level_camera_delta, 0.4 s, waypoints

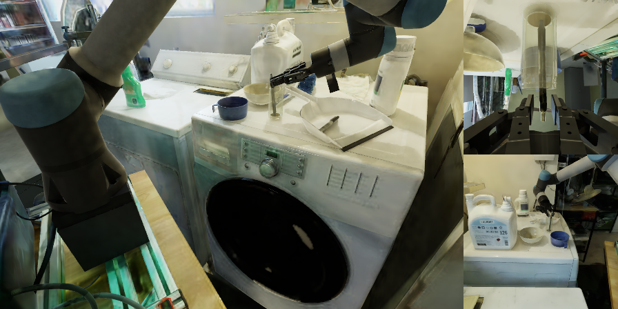R 130 211 734, -90 38 23, -25 0 -97, 24. Camera 337, -3 54 84, 100 5 0

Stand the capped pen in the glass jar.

R515480495500500501501
